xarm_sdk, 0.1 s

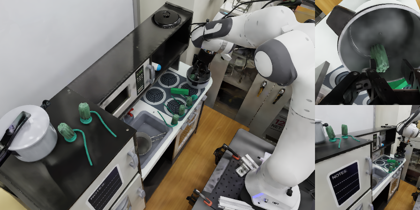R 494 -311 60, 18 24 -95, -76 65 2, 44. Camera 215 506 964, 31 -50 -81, -85 -53 0
arm.set_servo_cartesian([493.7, -311.1, 60.0, 179.1, 17.4, -130.9])
arm.set_gripper_position(421)

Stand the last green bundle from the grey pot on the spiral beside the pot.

arm.set_servo_cartesian([500.1, -316.9, 45.2, 180.2, 16.9, -130.5])
arm.set_gripper_position(419)
